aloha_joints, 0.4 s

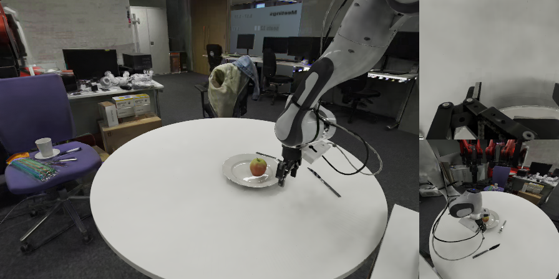R joints -11 28 -8 -133 11 161 -26, 480 -175 30, 0 0 -100, 4 100 0, 87. Camera 183 556 560, 63 -65 -43, -72 -69 -1
[-0.188, 0.495, -0.136, -2.316, 0.193, 2.807, -0.453, 1.00]

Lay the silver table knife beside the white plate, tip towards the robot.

[-0.308, 0.425, -0.220, -2.395, 0.285, 2.800, -0.367, 1.00]
